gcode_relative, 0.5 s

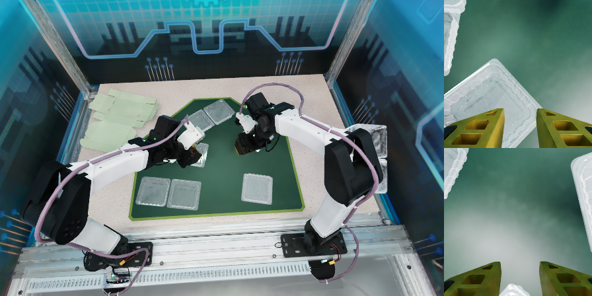R 317 -111 91, 13 34 -93, 45 -86 -25, 29. L 314 63 94, 38 -54 -75, -81 -59 1, 25. Camera -136 -6 824, 53 -3 -85, -6 -100 0

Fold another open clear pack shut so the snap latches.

T1 G91 G1 X-103.1 Y93.6 Z1.3 A-2.7 B2.0 C-15.0 S30.0
T2 G91 G1 X-55.6 Y122.9 Z2.5 A-0.3 B0.0 C-5.8 S25.3
